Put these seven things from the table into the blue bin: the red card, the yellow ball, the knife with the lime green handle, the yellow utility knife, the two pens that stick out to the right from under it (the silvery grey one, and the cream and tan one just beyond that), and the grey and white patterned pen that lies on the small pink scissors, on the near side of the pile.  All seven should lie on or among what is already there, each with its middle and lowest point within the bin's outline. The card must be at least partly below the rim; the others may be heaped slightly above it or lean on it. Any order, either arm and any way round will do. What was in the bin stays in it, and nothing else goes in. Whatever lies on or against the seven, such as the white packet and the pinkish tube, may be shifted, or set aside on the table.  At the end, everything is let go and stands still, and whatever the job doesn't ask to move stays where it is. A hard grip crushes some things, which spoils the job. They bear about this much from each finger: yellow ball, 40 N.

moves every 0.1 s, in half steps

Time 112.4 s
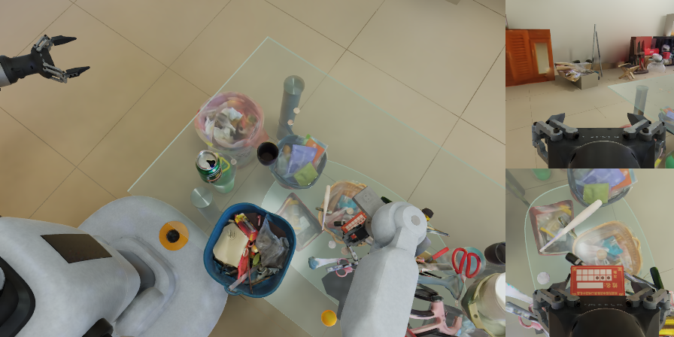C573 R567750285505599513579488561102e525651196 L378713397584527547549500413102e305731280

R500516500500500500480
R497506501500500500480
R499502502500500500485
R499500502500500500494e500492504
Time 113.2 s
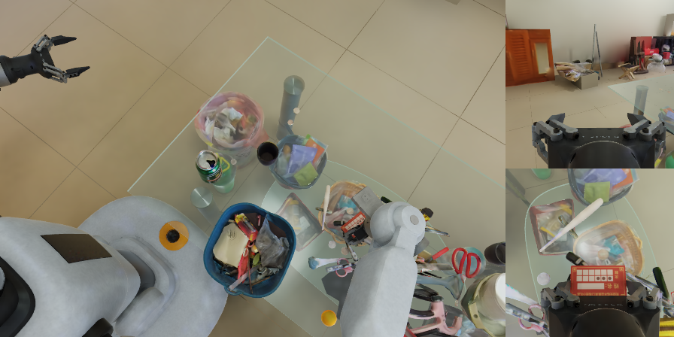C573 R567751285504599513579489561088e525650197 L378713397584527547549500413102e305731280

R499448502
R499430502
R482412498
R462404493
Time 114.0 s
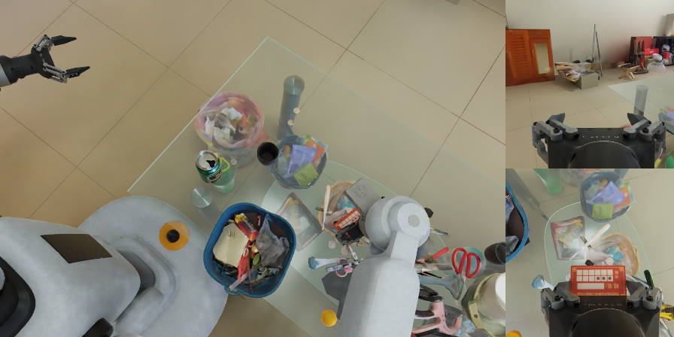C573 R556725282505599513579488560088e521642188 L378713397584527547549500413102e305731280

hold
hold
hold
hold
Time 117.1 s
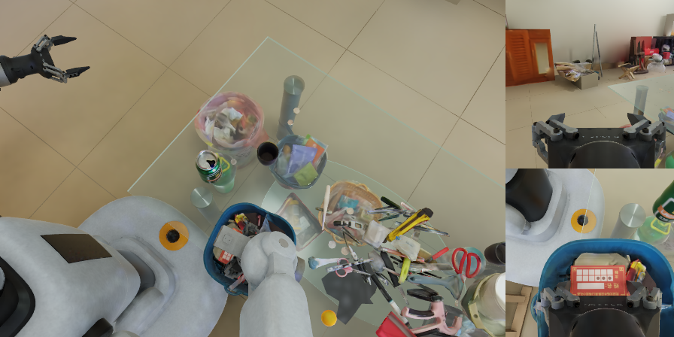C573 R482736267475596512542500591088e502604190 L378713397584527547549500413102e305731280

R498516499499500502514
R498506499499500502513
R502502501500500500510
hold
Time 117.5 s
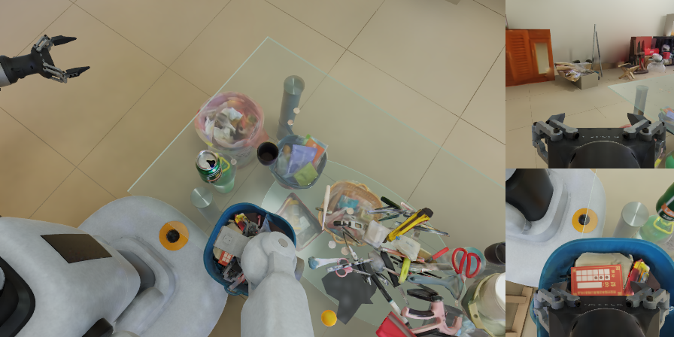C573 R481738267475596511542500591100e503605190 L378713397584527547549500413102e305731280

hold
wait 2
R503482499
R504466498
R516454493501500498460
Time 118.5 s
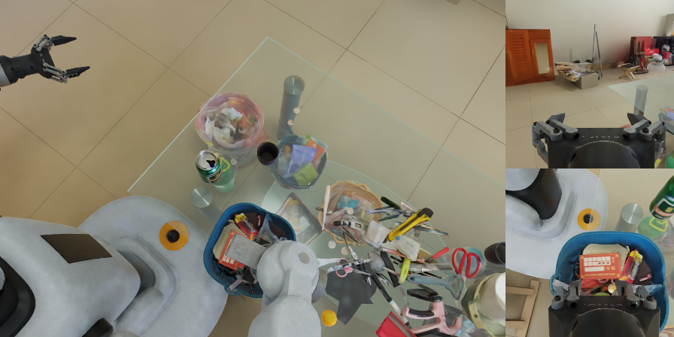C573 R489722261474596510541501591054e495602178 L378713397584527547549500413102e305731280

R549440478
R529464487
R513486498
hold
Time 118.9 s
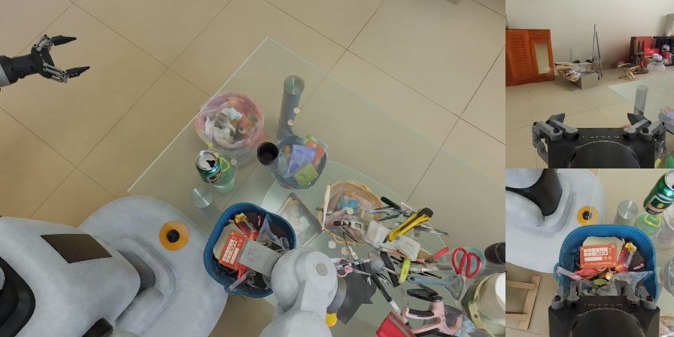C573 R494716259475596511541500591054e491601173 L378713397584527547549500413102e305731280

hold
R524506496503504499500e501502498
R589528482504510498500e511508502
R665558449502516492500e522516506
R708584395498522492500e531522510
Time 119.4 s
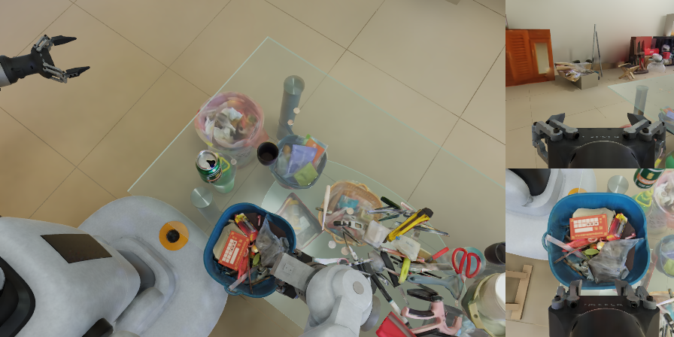C573 R516723253480597515546496589054e493603174 L378713397584527547549500413102e305731280

R703594346491522492500e530524509
R664584326485518493500e527522510
R601556367486512496500e517514506
R543524435492506498500e508506502
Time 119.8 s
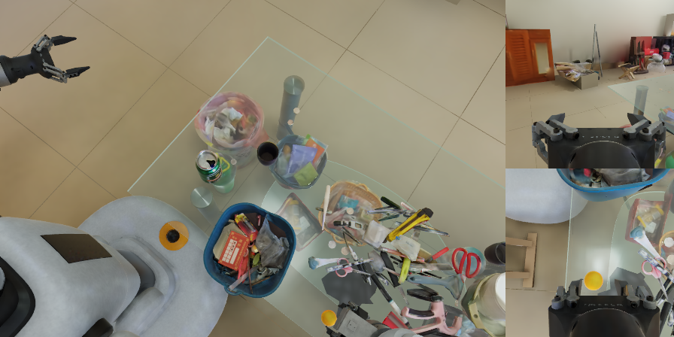C573 R543737226485598510554500584054e498606175 L378713397584527547549500413102e305731280

R510506483
hold
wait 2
R497526498
R494552499
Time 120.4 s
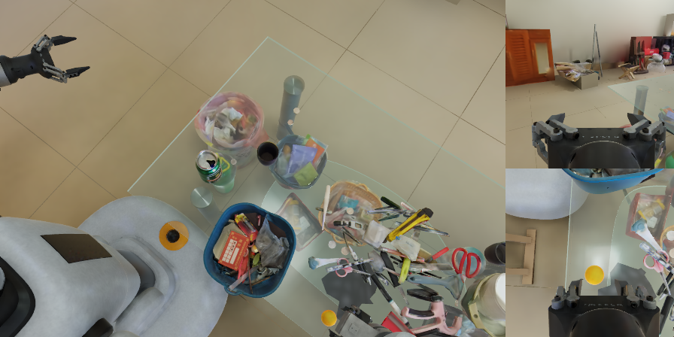C573 R544740225486599509554499584054e499608175 L378713397584527547549500413102e305731280

R488556497
R488546500
R493532500
R492524502
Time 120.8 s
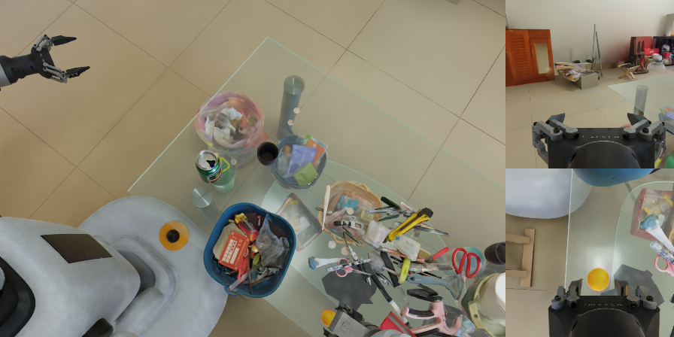C573 R543748224486599509554500584054e502612175 L378713397584527547549500413102e305731280

R493520503
R495520504
R496514502502500501478
R497506501502500501478
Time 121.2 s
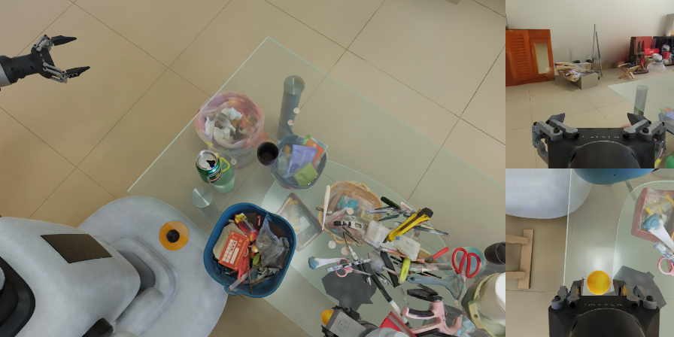C573 R542751225485598510554500584043e504614175 L378713397584527547549500413102e305731280

R498502499500500500485
R500500500500500500494
R500500500500500500494
R500500500500500500494
R500486500500500500504
R500474500
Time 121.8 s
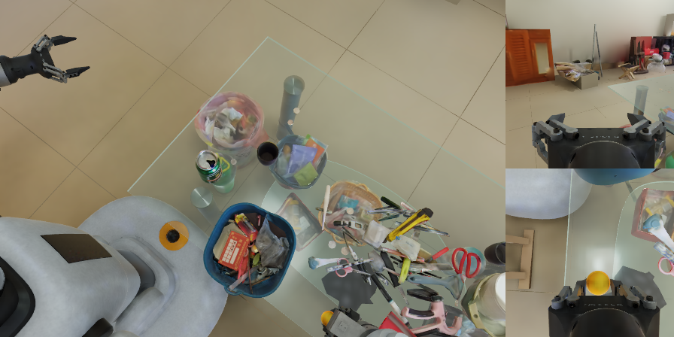C573 R542750225485598510554500584038e502613175 L378713397584527547549500413102e305731280

R499446502
R499428502
R486408515
R469402528
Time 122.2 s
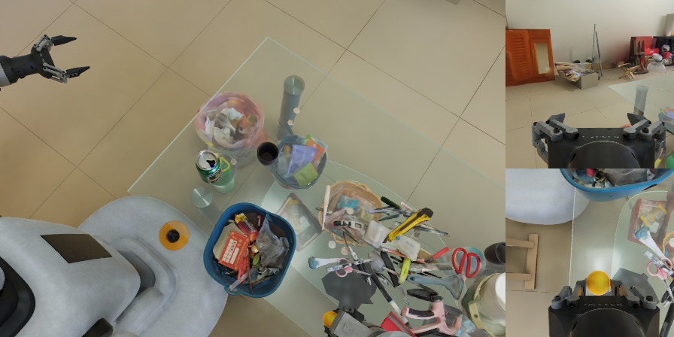C573 R540735226485598510555500584038e496605175 L378713397584527547549500413102e305731280

R461408537
R460420539
R474454524
R492484509
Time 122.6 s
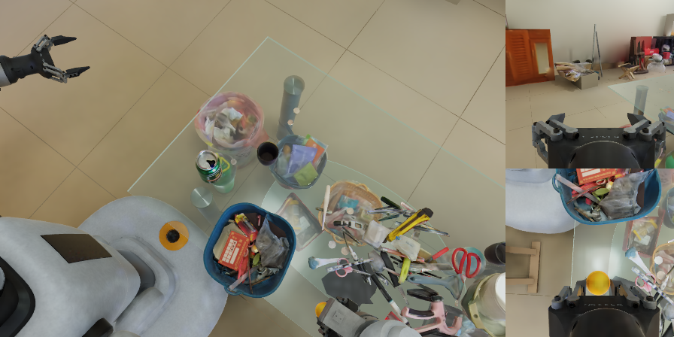C573 R534723232485598510554499584038e488596176 L378713397584527547549500413102e305731280

hold
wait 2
R465496530500490500500e493486515
R388494586501466498500e477462545
R314500611500444500500e465444568
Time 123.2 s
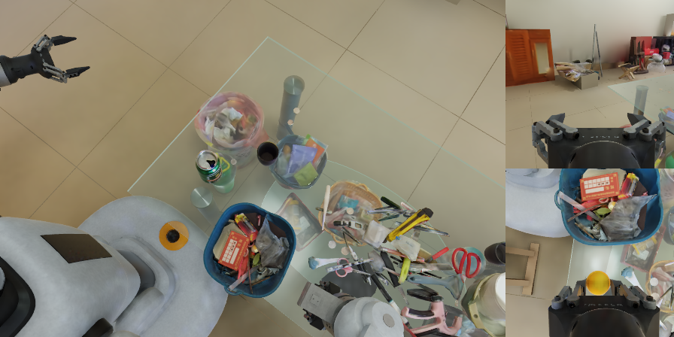C573 R521722243485599509542498591038e486593180 L378713397584527547549500413102e305731280

R320508575496448502500e469454561
R403510525496474502500e486480531
R473504502497492501500
hold
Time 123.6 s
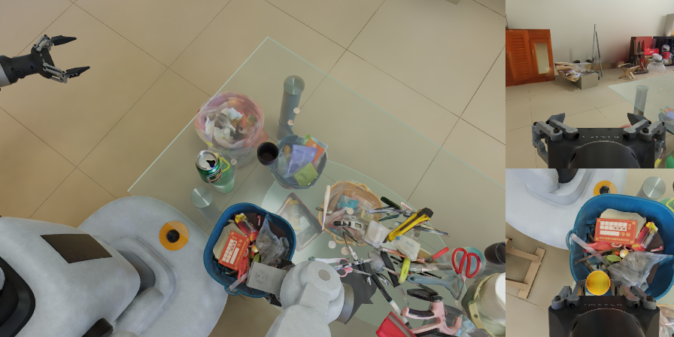C573 R503723249483598505526500597038e483588187 L378713397584527547549500413102e305731280

hold
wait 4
R494526506
R488554509
R481556505
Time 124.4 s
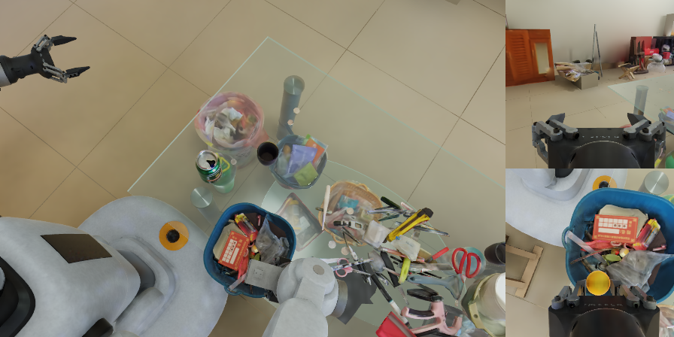C573 R503729250484599504525500597038e486589190 L378713397584527547549500413102e305731280

R480546502
R489534503
R492530502
R496516500502502501514
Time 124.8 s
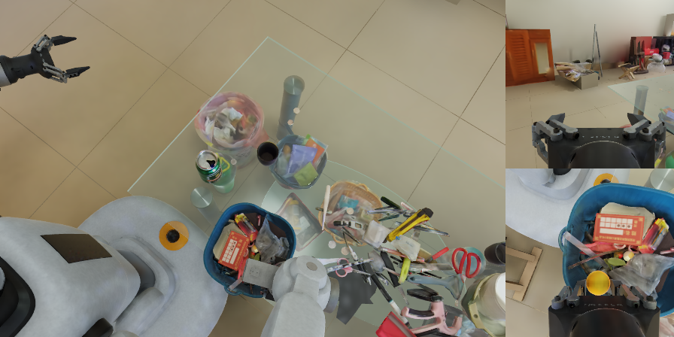C573 R501735251484599504525500597039e491592193 L378713397584527547549500413102e305731280

R496506500502502501513
R498502499500500500510
hold
hold
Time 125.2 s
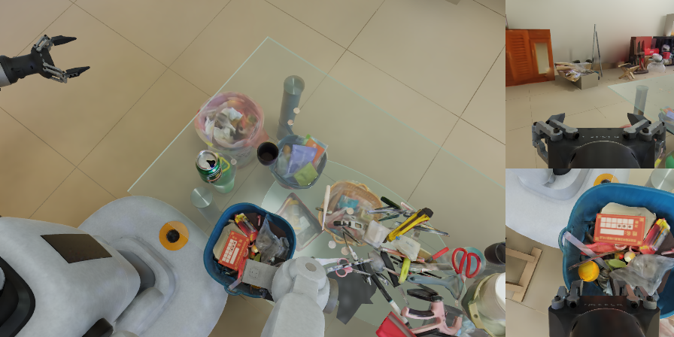C573 R501736250484599504525500597050e491592193 L378713397584527547549500413102e305731280

hold
hold
R502484501
R503466502
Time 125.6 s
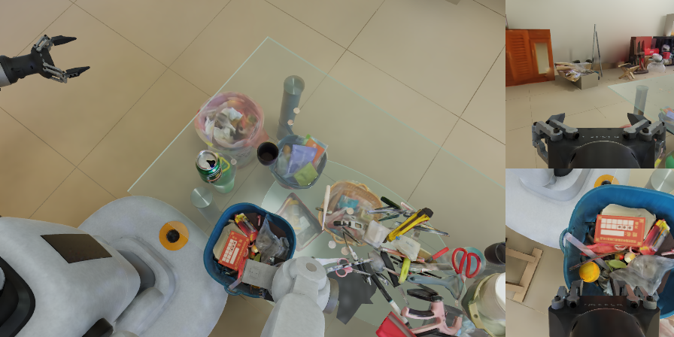C573 R501734250483598504525500597050e490592192 L378713397584527547549500413102e305731280

R518452504500500500472
R535448505501502498472
R549446509501502498480
R551446508501500498495
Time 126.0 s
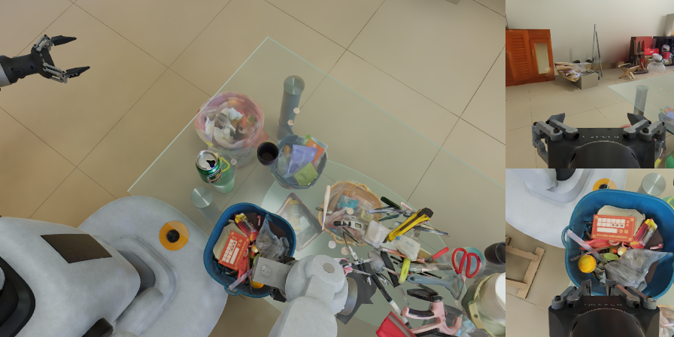C573 R506724251482598504525501597023e486589190 L378713397584527547549500413102e305731280

R535466508
R516486505
R502496501
hold
R511500502499500497500e502500504
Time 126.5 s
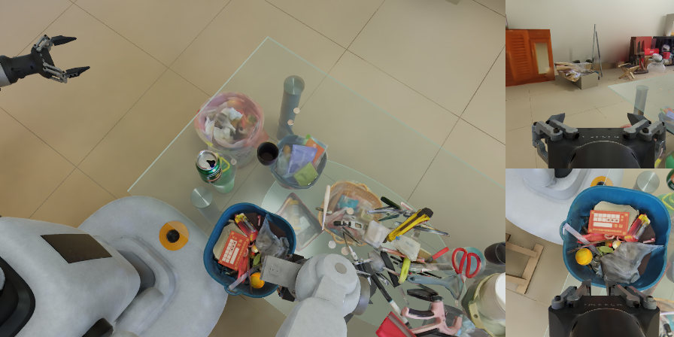C573 R509721252483598504525500597023e485589190 L378713397584527547549500413102e305731280

R537510504501494491500e512504512
R571522506501486484500e521508523
R595532509499480478500e532514532
R614538514500474474500e541520537
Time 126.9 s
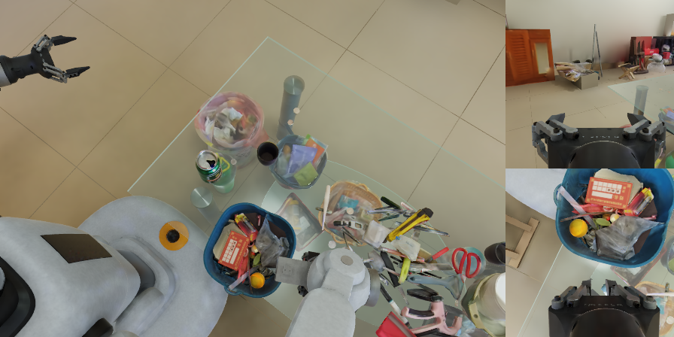C573 R525726253497600503513497599023e489591194 L378713397584527547549500413102e305731280

R619540517500470474500e544524539
R616542517500468474500e545528537
R607542517498468477500e545530537
R590540513497470482500e540530534
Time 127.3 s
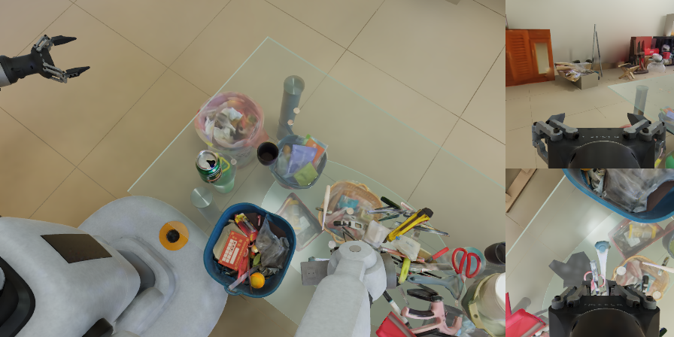C573 R548733257514599504489498599023e498596201 L378713397584527547549500413102e305731280

R574536513497472486500e534528528
R552530506496478491500e527524521
R530520504499488494500e518516513
R511508502e506506506
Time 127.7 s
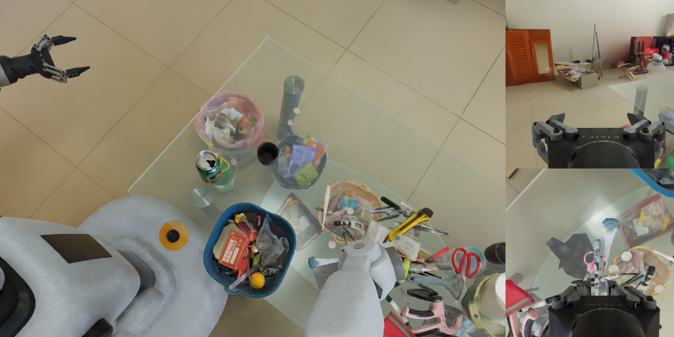C573 R558738258520598505476500597023e502600205 L378713397584527547549500413102e305731280

R504502500
hold
hold
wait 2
R506526501
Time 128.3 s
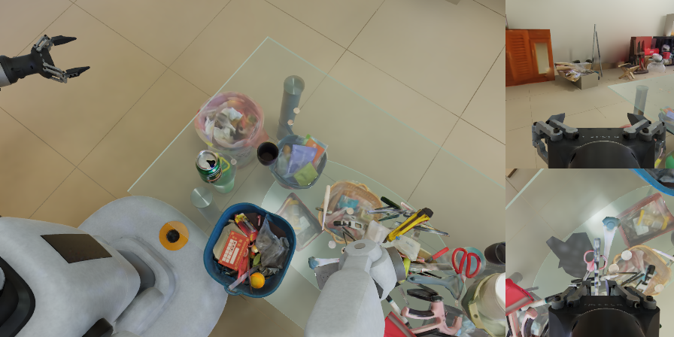C573 R558739258520598505475500597023e503601205 L378713397584527547549500413102e305731280

R512550503499502502500
R512556500
R512544500
R509532501
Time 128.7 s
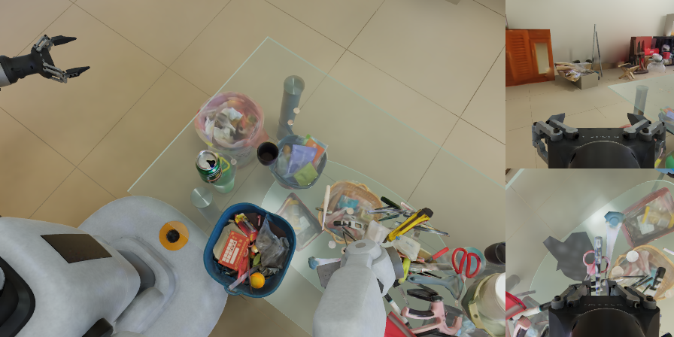C573 R561748258520598504476501597023e508606209 L378713397584527547549500413102e305731280

R504524500
R503520502
R503520502
R503512502500502500477
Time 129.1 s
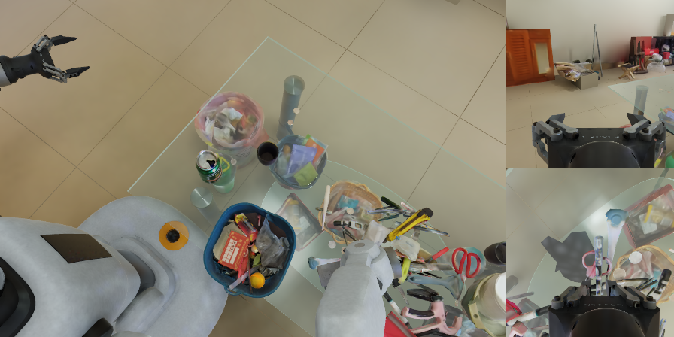C573 R561752259519598504476501597019e510608210 L378713397584527547549500413102e305731280

R502504501500502500477
R501500503500502500486
R500500500500500500492
R502500501500500500492
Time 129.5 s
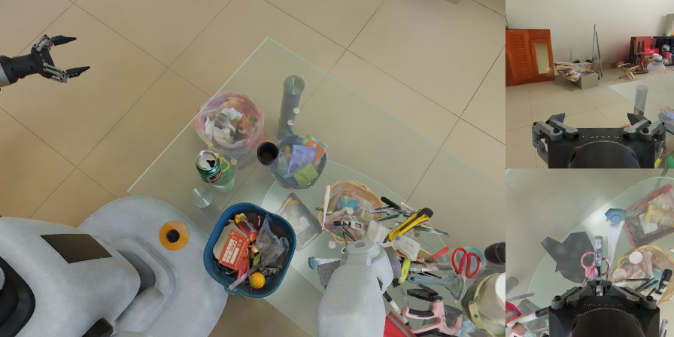C573 R562752259519598504477501597009e510608210 L378713397584527547549500413102e305731280

R500500500500500500492
R500486500
R499474502
R499448502
R497432501
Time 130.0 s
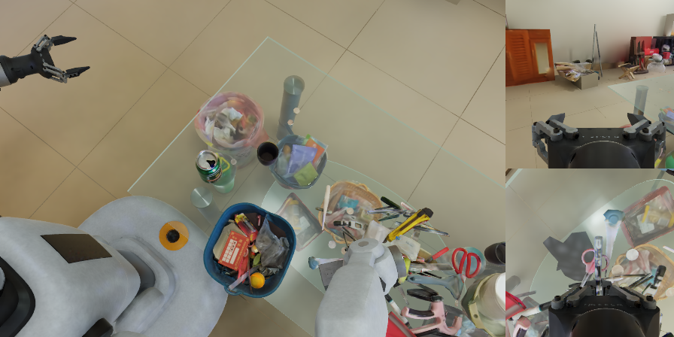C573 R561745259519598504477501597009e507605209 L378713397584527547549500413102e305731280

R479412504
R459404505
R448410508
R446422507
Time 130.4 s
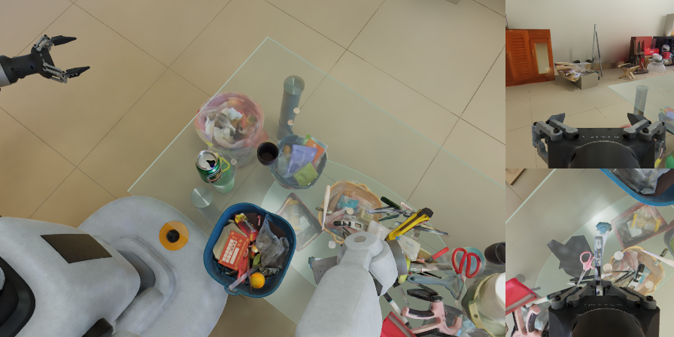C573 R555730260519598504477501597009e498596204 L378713397584527547549500413102e305731280

R466456502
R488484500
R498500496
hold
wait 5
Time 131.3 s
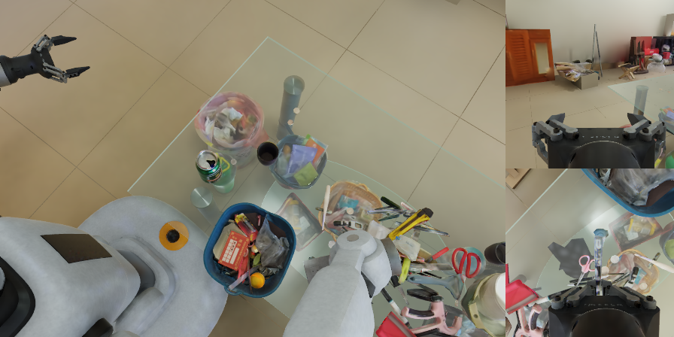C573 R550725260519598504477500597009e493592202 L378713397584527547549500413102e305731280

R485500512503492499492e498498496
R447502540508474502492e491494492
R389502570514450508492e484490488
R330500586517430515492e478486482
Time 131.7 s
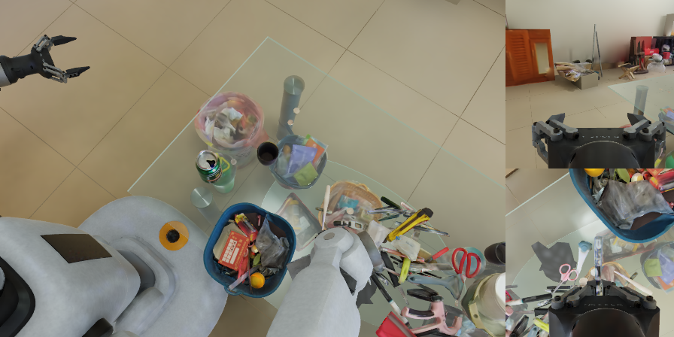C573 R536725269513598515453493588009e491591200 L378713397584527547549500413102e305731280

R285498574517420518492e473484479
R266496544513418520492e471484478
R272494508508424521492e473486479
R315494484503440518492e478490482
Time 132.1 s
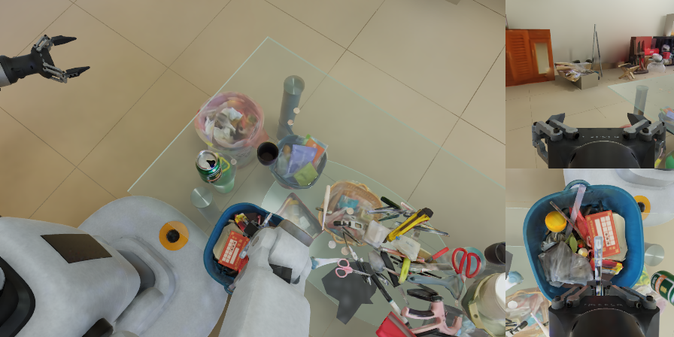C573 R492724276488596524417478551009e486588197 L378713397584527547549500413102e305731280

R381496480500462512492e486494489
R451498491501484506492e493498496
R488498500
hold
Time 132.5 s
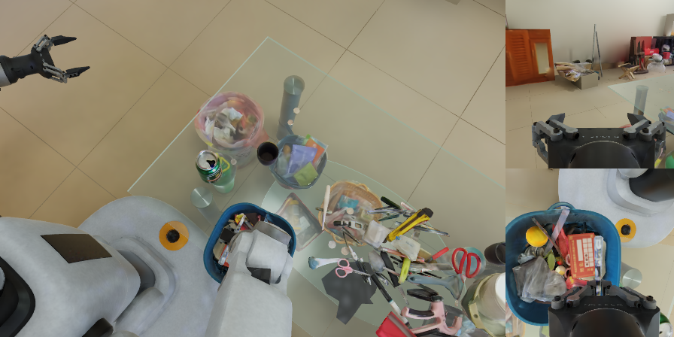C573 R482724274482596522412474541009e485587196 L378713397584527547549500413102e305731280

hold
hold
R493524503
R487550506
R481554500e525506555
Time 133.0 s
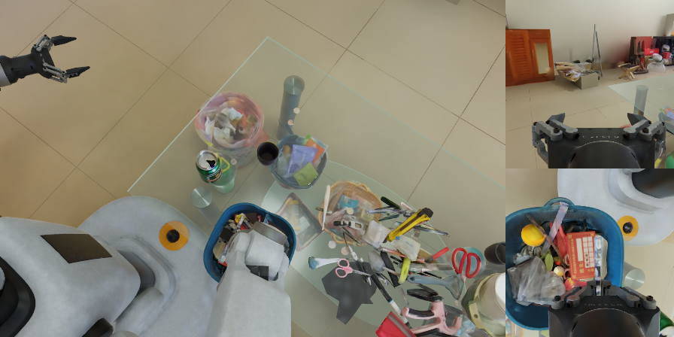C573 R481728276483596524412474541009e487588199 L378713397584527547549500413102e305731280

R482542498e516504550
R490532496
R495528497
R497516498498500499514
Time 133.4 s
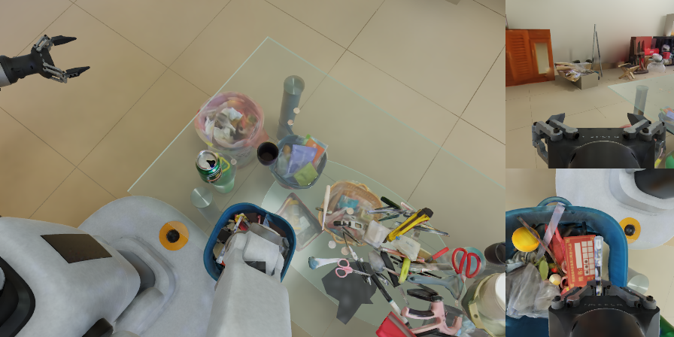C573 R479735275482596523412474541010e490589206 L378713397584527547549500413102e305731280

R497506498500500500513
R497502501500500500511
hold
hold
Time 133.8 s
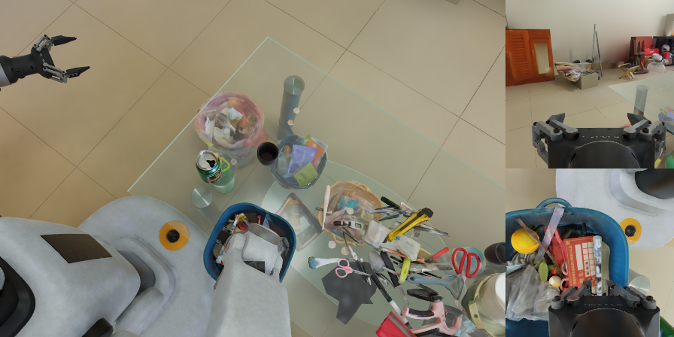C573 R479736275483596522412475541021e491589207 L378713397584527547549500413102e305731280

hold
hold
R502482501
R504464500
R521452504500500500518
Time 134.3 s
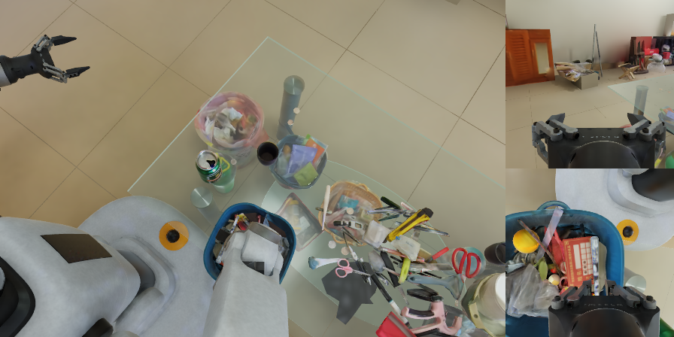C573 R479732275481596522412474541023e488588204 L378713397584527547549500413102e305731280

R536448506501500498518
R551444508502500497513
R552442506e457476490
R535464508e467480503
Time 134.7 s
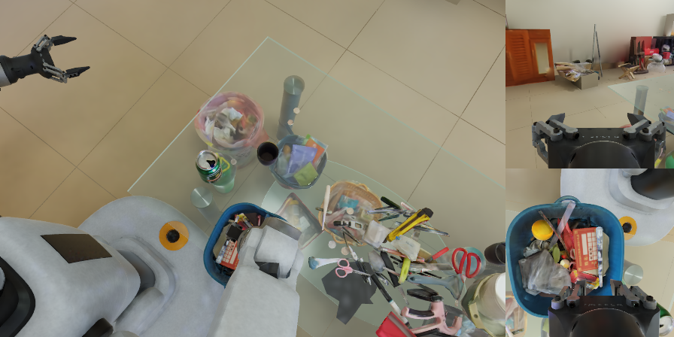C573 R486722276482596522412474540039e482585199 L378713397584527547549500413102e305731280

R521488501
R504500498
hold
R512500503500502500500e506504501
R541502521502506497500e518508509
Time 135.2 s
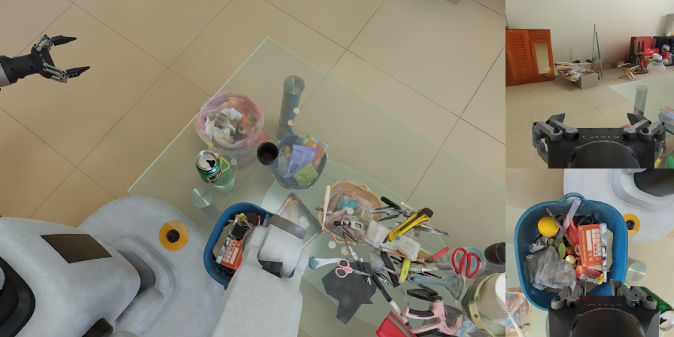C573 R490721277483596522412475541039e482584201 L378713397584527547549500413102e305731280

R583506541504514493500e536518522
R622510557506520490500e550528533
R658516564506524487500e562538541
R685522562505530484500e573548545
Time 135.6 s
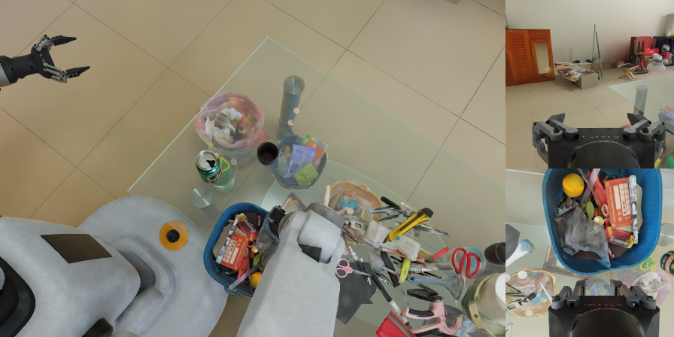C573 R516723287495596527417481553039e491590206 L378713397584527547549500413102e305731280

R705530553503534483500e575558546
R716536534503538483500e576566544
R720542513502540482500e571572541
R711546489500540481500e565574535
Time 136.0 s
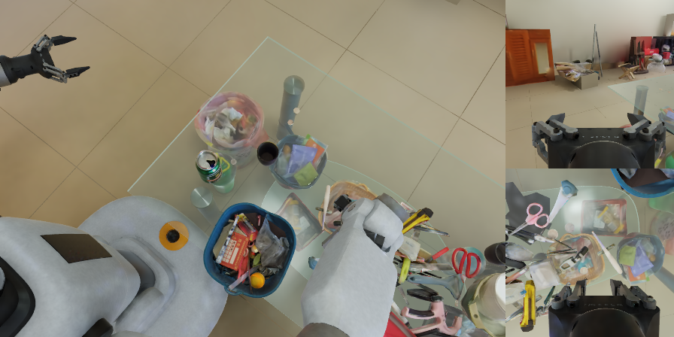C573 R558730292515595527432490573039e504602215 L378713397584527547549500413102e305731280

R695544472497538482500e558574528
R672542458495534485500e550570522
R643534454497528486500e539560517
R606528457497522489500e529546511
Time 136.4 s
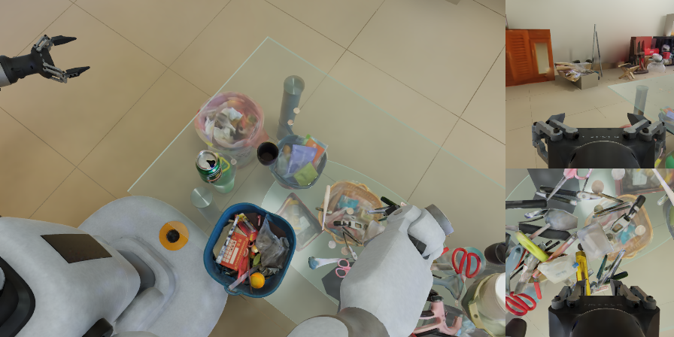C573 R590737284530593519449499586039e513614219 L378713397584527547549500413102e305731280

R563518471499514494500e517528506
R523508489498506499500e508514502
R507502497
hold
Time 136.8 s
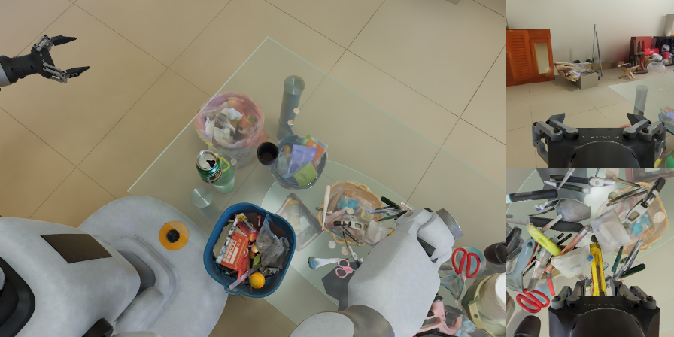C573 R596738282533593517452501588039e515617220 L378713397584527547549500413102e305731280

hold
hold
R510528506502492501500
R519552514503484499500
R519554507500488500500
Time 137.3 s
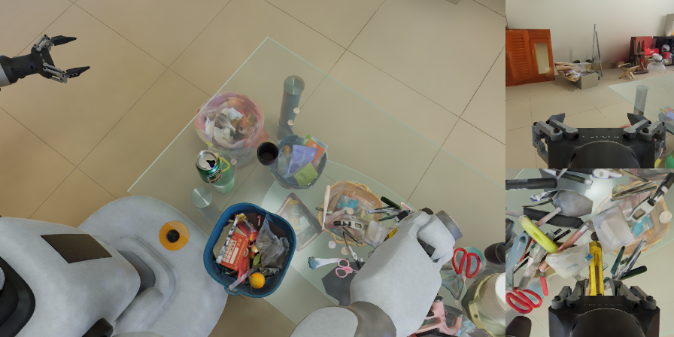C573 R598744284532593520447500585039e517621221 L378713397584527547549500413102e305731280

R512538503
R511524505
R510522506
R506514506500498500461e498506522
